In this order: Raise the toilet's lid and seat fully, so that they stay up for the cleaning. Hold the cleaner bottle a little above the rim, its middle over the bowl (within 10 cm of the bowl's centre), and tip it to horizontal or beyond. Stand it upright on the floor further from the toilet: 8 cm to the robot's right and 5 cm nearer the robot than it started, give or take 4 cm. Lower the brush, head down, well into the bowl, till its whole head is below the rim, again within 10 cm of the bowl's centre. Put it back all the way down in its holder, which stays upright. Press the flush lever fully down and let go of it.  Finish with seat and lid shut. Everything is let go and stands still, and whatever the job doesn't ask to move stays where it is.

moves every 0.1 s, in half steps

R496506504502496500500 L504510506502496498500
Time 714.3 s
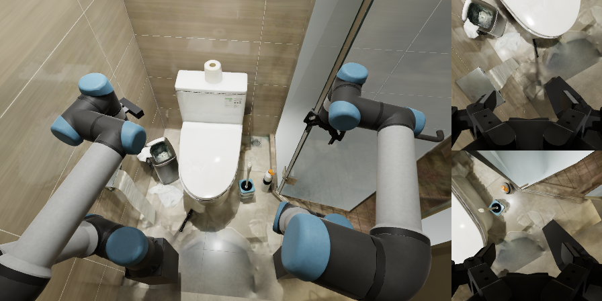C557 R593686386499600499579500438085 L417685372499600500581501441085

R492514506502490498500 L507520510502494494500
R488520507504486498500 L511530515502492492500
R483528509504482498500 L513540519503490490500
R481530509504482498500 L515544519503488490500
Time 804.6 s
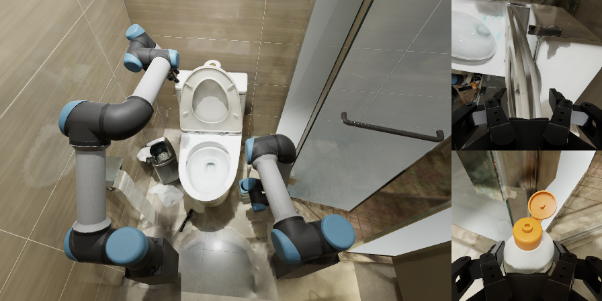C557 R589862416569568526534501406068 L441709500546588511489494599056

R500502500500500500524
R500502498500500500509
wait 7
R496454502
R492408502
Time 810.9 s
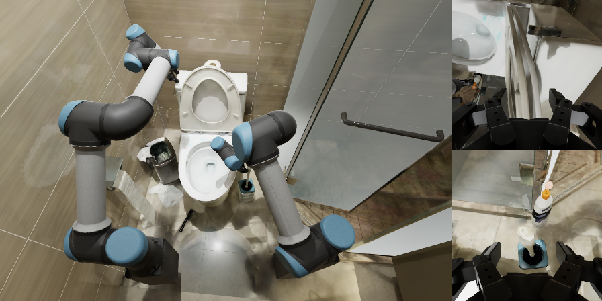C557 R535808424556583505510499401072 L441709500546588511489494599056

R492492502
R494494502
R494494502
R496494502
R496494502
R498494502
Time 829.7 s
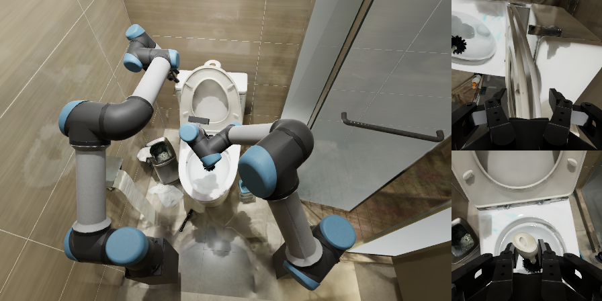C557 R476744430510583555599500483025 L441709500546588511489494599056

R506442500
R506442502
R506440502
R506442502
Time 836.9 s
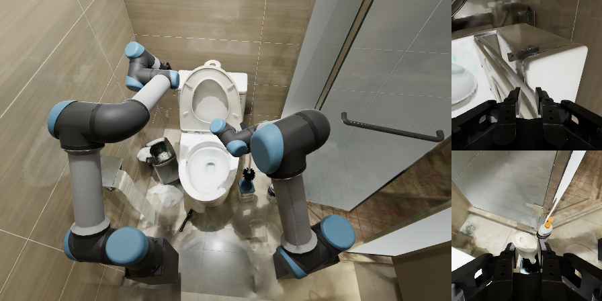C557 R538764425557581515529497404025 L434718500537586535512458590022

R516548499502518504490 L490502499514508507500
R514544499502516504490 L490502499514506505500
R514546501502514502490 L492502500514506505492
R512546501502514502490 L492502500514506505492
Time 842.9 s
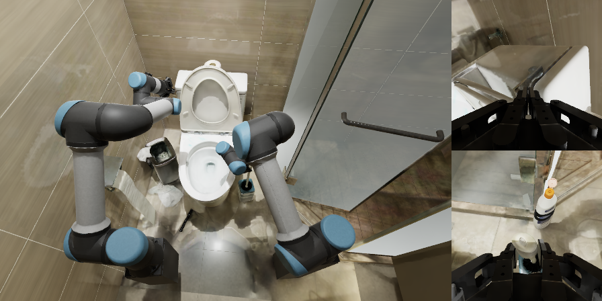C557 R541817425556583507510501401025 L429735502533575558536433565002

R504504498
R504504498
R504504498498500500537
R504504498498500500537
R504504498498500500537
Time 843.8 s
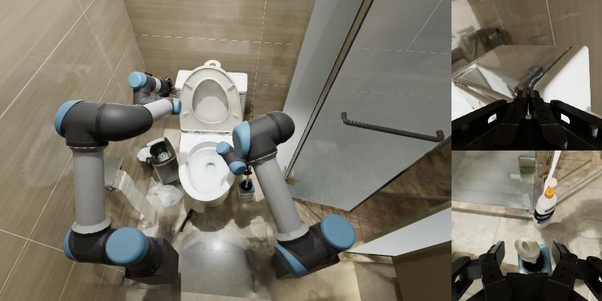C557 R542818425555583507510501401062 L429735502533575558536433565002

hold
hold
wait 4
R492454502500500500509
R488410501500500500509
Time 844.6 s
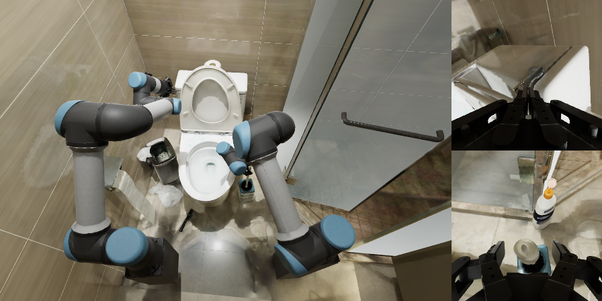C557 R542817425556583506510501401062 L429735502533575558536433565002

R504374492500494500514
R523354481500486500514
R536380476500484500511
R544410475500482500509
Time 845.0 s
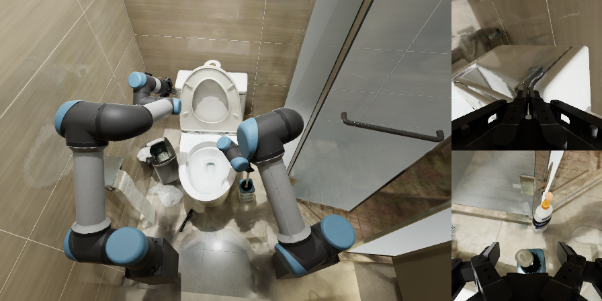C557 R544802423555583508514500401075 L429735502533575558536433565002

R544442475500484500506
R544462477500484500505
R543472479500486500500
R541478480500486500500
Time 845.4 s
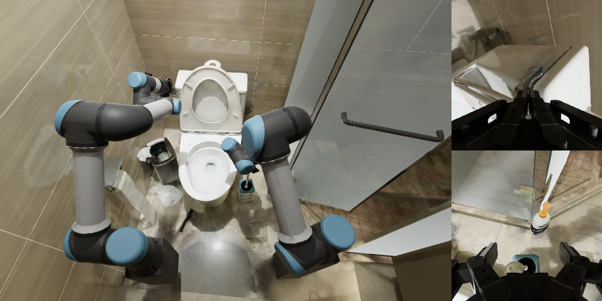C557 R549797419554583511521500402080 L429735502533575558536433565002

R539480482502488500500
R535482484502488500500
R533484486502490500500
R531486488502490498500
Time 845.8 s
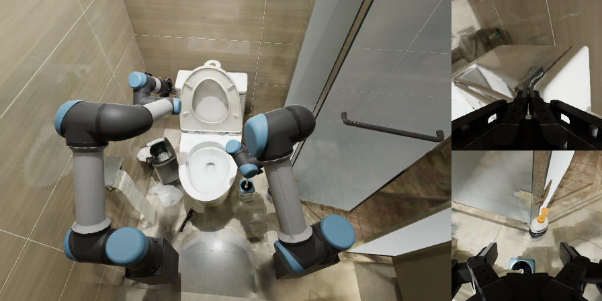C557 R553796417554583514526500403080 L429735502533575558536433565002

R529488490500492498500
R527488490500492498500
R523488491500492500500
R521490491502494500500
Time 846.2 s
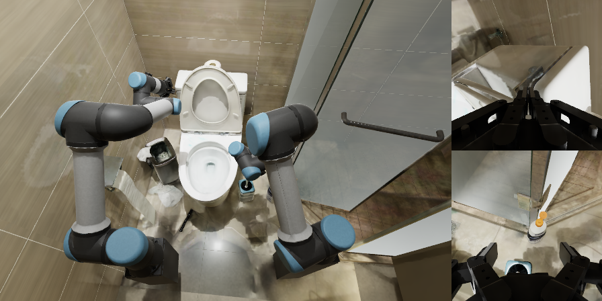C557 R556795415553583515529499404080 L429735502533575558536433565002

R518490493502494500500
R516492495
R516492495502494500500
R514492497
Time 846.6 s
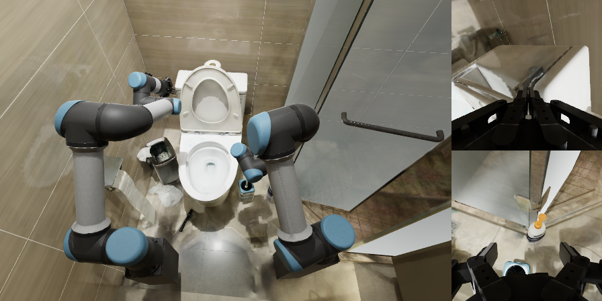C557 R558795414553583517531499405080 L429735502533575558536433565002

R514492497
R512492499
R510492499500496498500
R510492499
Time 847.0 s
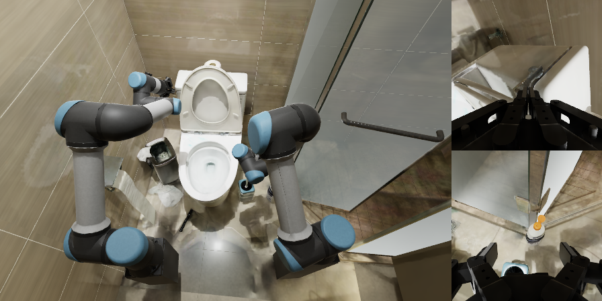C557 R560794413553583518533499405080 L429735502533575558536433565002

R508492498
R508492498
R508492500
R508492500502498500500
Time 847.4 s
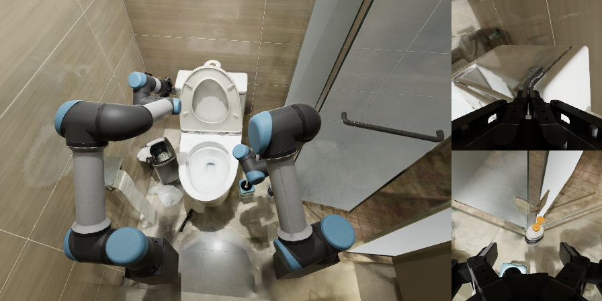C557 R561794413553583518534499406080 L429735502533575558536433565002

R508492500
R508492500
R508492500502498500500
R508494500
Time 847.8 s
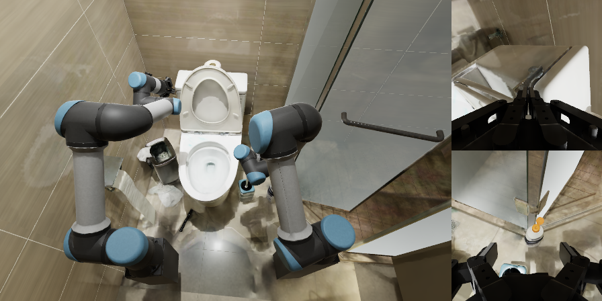C557 R562794412553583518534499406080 L429735502533575558536433565002

R508494498502496500500
R506494500
R504494500
R502494502
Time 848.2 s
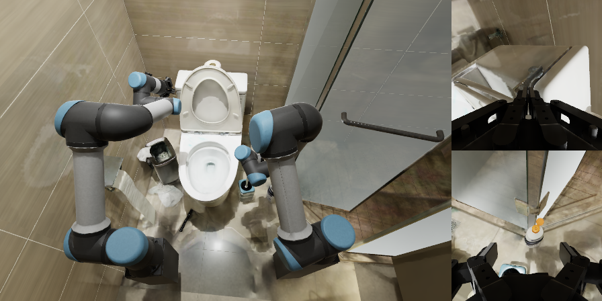C557 R562794412552583519535499407080 L429735502533575558536433565002

R502496502
R502496502
R500496504
R500496502
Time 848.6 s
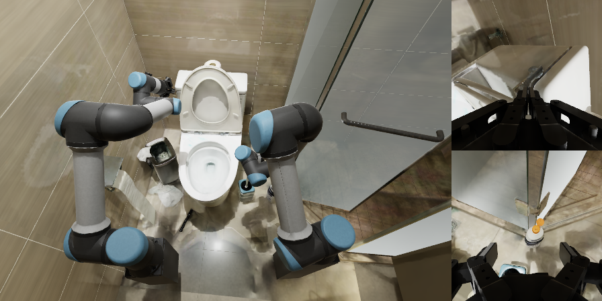C557 R562793412552583520536500407080 L429735502533575558536433565002

R500496502
hold
hold
L500508500
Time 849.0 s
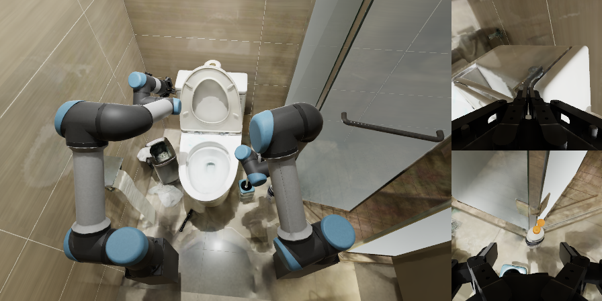C557 R562793412552583520536500407080 L429735502533575558536433565002

L500516500502500502498
L500522500
L500530500
L500538500
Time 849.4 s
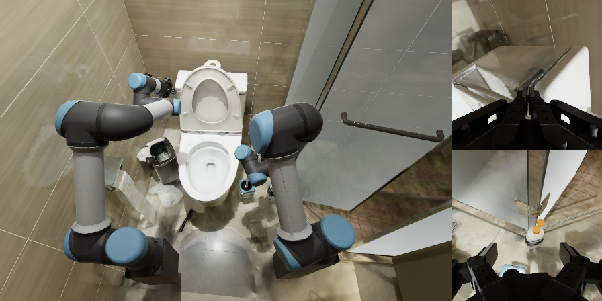C557 R563793412552583520536500407080 L429736502533574559536433564002

L502542500
L502538498
L502538500
L502538500
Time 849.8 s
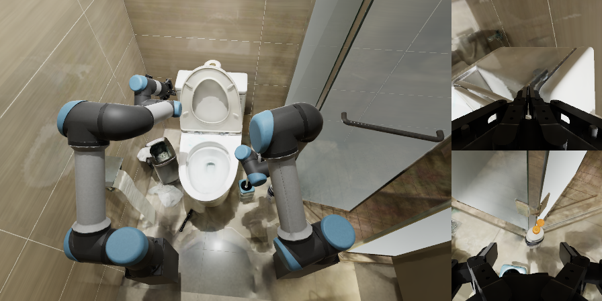C557 R563793412552583520536500407080 L429739502532574559536433564002

L502538500
L502538500
L502538502
L502532502
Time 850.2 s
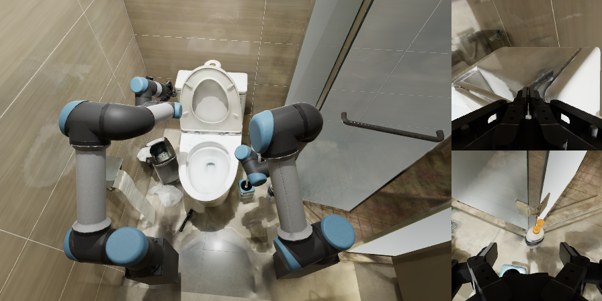C557 R563793412552583520536500407080 L429742502532574559537433564002

L502532502
L502528504
L502528504
L502526504
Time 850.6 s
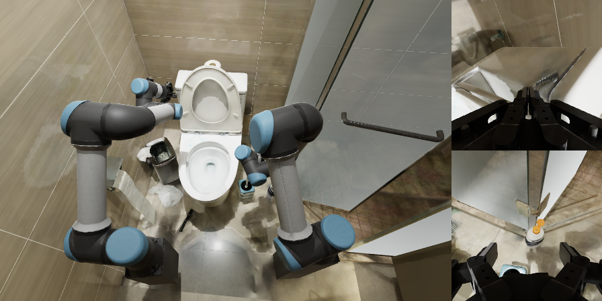C557 R563793412552583520536500407080 L429744503532574559537433564002

L502526504
L502524504
L502522502
L502522502
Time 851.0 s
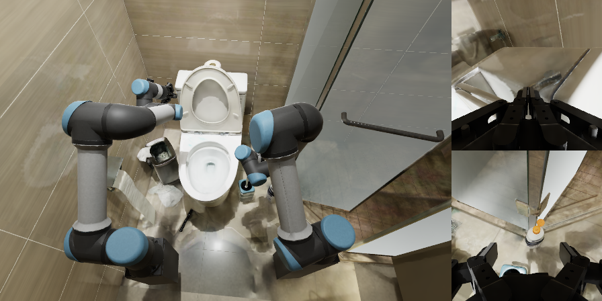C557 R563793412552583520536500407080 L429745503532574559537433564002

L502520502
L502520502
L502520504
L502520504
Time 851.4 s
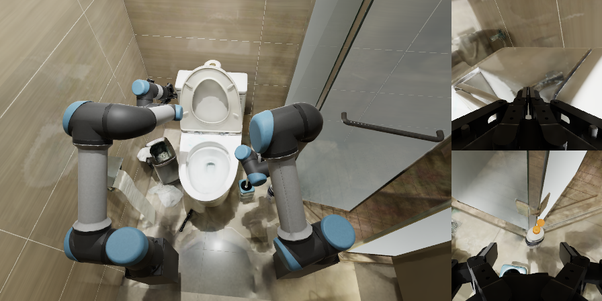C557 R562793412552583520536500407080 L429746503532574559537433564002

L502520504
L502518502
L500500500
hold
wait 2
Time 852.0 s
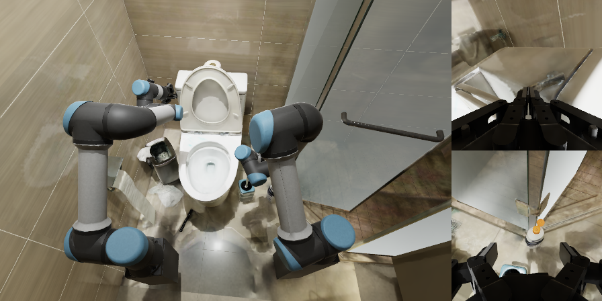C557 R562793412552583520536500407080 L429747503532574559537433565002

hold
hold
L496468496
L493436490
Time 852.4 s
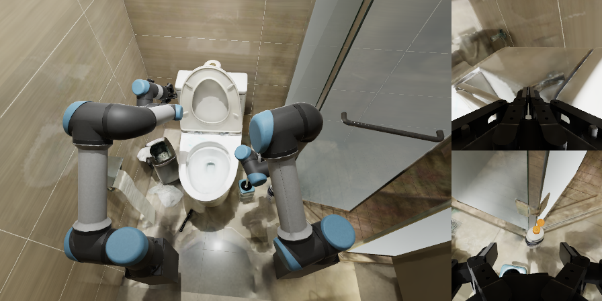C557 R562793412552583520536500407080 L429746503532574558537433565002

L495406484494496496514
L499386480484490493500
L509394483473484486514
L519406485461478482513
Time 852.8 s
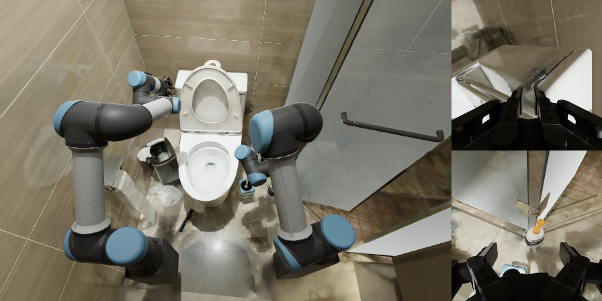C557 R562793412552583520536500407080 L429734501533577555533436570016

L527422492453474479510
L534434494449472477509
L538440496447472475519
L540444498447472475519
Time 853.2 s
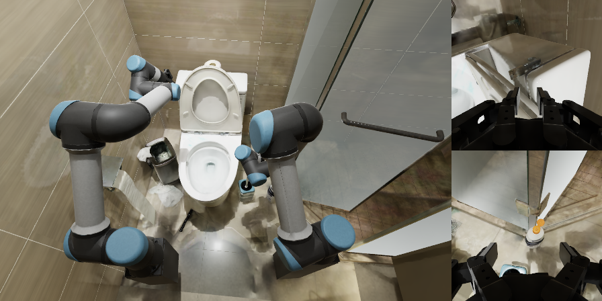C557 R562793412552583520536500407080 L432726501535584542519450584025

L540446498445472475520
L540448500445470475520
L544456501445470475520
L546464501443470475519
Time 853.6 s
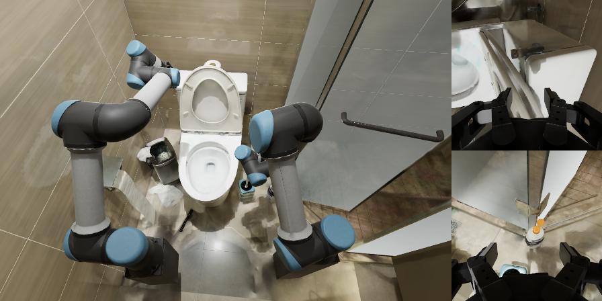C557 R562793412552583520536500407080 L436719501539588528504468595045

L548480501453476479518
L546494501461480484517
L544506501471486488508
L540514502477488491508
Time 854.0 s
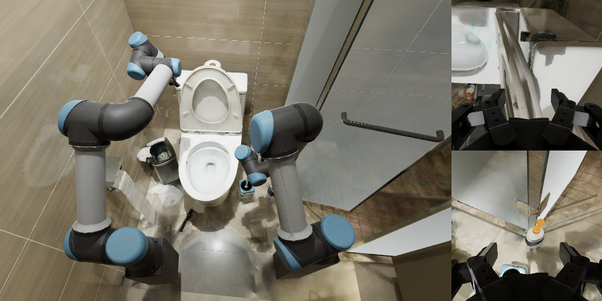C557 R562793412552583520536500407080 L441716501544588517493485599062

L536518502480490493500
L530518504484492493500
L526522504488496495500
L524522503492498498500
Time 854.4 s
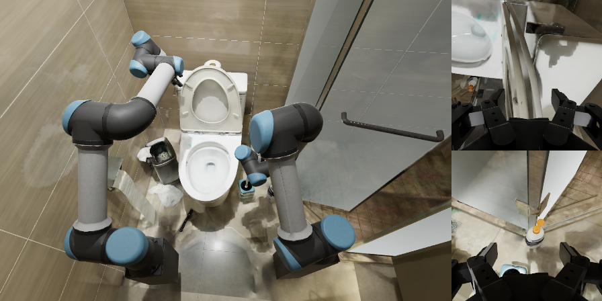C557 R562793412552583520536500407080 L445717501546588512489492599062

L522524503
L520526503
L518526501
L516524503
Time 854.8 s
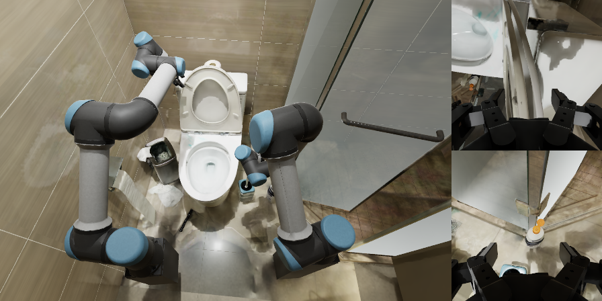C557 R562793412552583520536500407080 L447718501546588511489493599062

L514524503
L512524501
L512524501
L510524501
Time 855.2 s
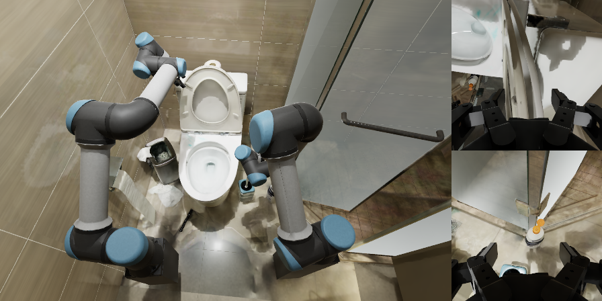C557 R562793412552583520536500407080 L448719501546588512489493599062

L510524501
L510524501
L510524501
L510524499
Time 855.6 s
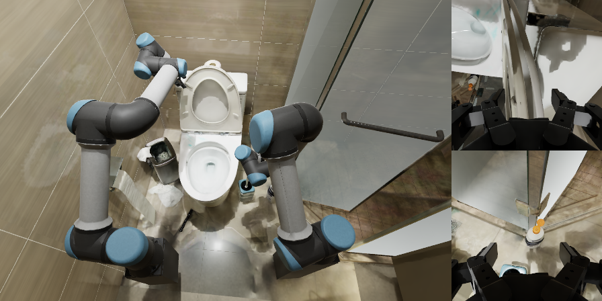C557 R562793412552583520536500407080 L449720502546588512489493599062

L510524499
L508524498
L508524500
L508524500
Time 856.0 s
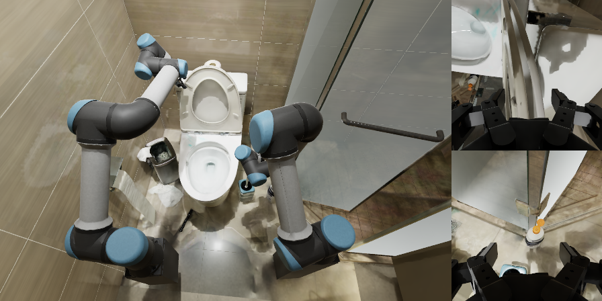C557 R562793412552583520536500407080 L449720502546588512489493599062

L508524500
L508524500
L508522498
L506520498
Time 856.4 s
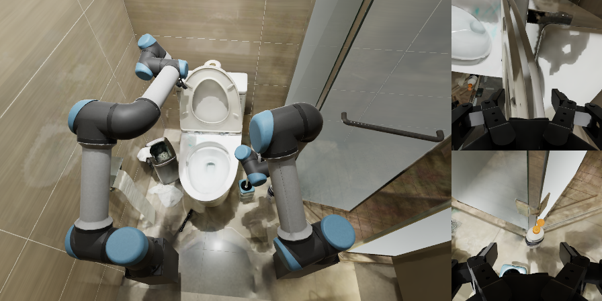C557 R562793412552583520536500407080 L450721502546588512489493599062

L506520498
L504518498
L504518500
L502516500
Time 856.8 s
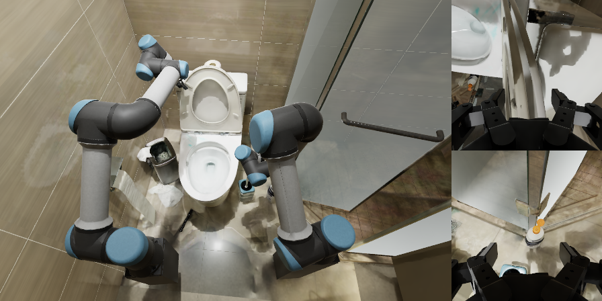C557 R562793412552583520536500407080 L450722502546588511489493599062

L502512500
L502508500
hold
hold
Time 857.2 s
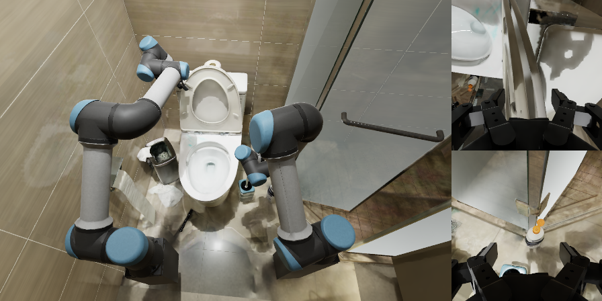C557 R562793412552583520536500407080 L451724502546588511489494599062

hold
L498496500
L498496500
L498496500
L498496500
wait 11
L501496488504500498484
L501494476508500498484
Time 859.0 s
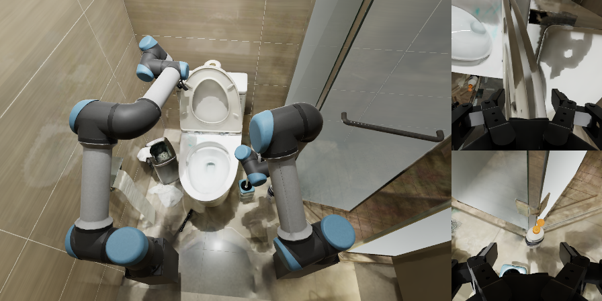C557 R562793412552583520536500407080 L451723501546588511489493599062

L500494466512500499484
L500494468510500499490
L500496464510500499490
L502498460512500499492
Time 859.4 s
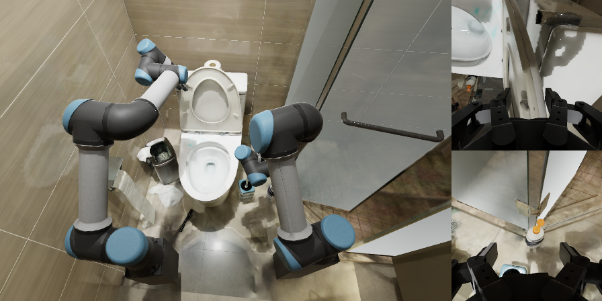C557 R562793412552583520536500407080 L450722497547587515489489599046

L503498456512500499492
L503498454514502499492
L503500452514502499500
L503500450514502499500
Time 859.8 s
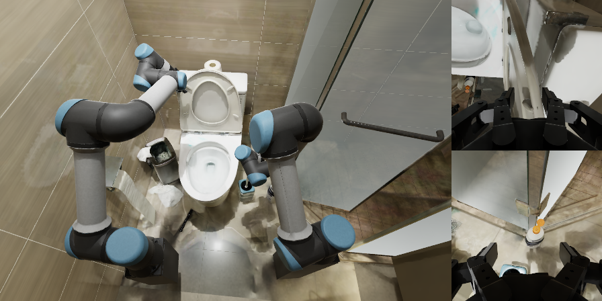C557 R562793412552583520536500407080 L450722492548586520489483598038

L503500454512502499500
L503502454512502499500
L503504454512502499500
L503504452514502499500
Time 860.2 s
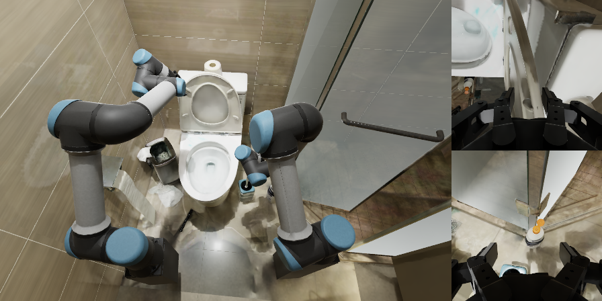C557 R562793412552583520536500407080 L450721487548584524490478597038

L503506450514502499500
L503506450514502499500
L503506450514502499500
L503506450514502499500
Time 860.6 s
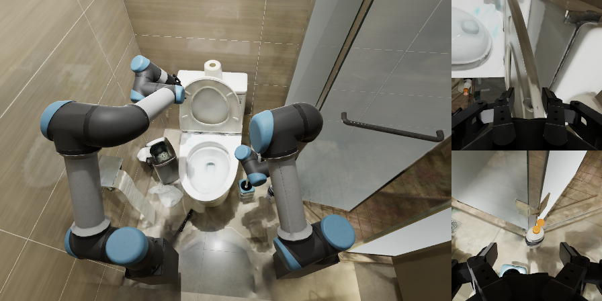C557 R562793412552583520536500407080 L450722481549582529490472596038

L503506454512502499500
L503508454512502499500
L503510454512502499500
L503510452514502499500
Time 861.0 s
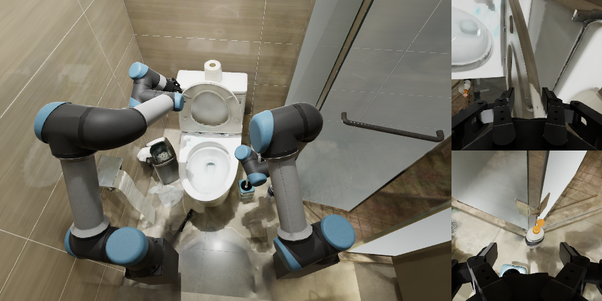C557 R562793412552583520536500407080 L450722476550580533490467594038

L503512452514502499500
L503512452514502499500
L503512452514502499500
L503512450514502499500
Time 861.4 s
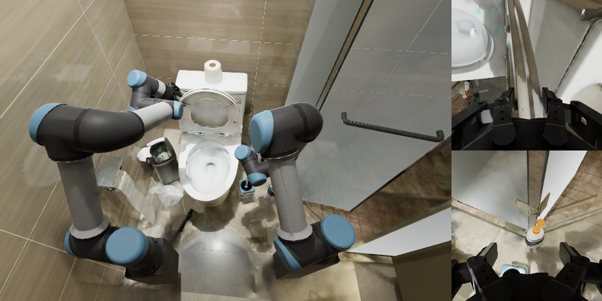C557 R562793412552583520536500407080 L449723470550578537491462592038

L503510454514502501500
L503512454514502501500
L501514456514502501500
L501516454514502499500
